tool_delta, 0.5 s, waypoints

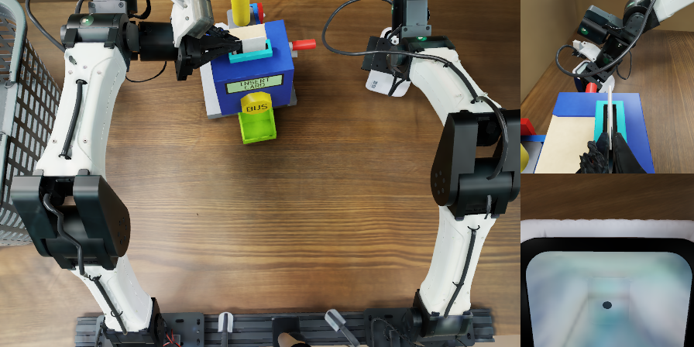R 290 853 514, 14 87 47, 96 -1 -27, 86. L -48 613 403, 94 29 17, 17 2 -98, 3. Camera 903, 0 96 29, 100 0 0

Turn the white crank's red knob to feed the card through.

R507504489504500495483 L502500500500500501515
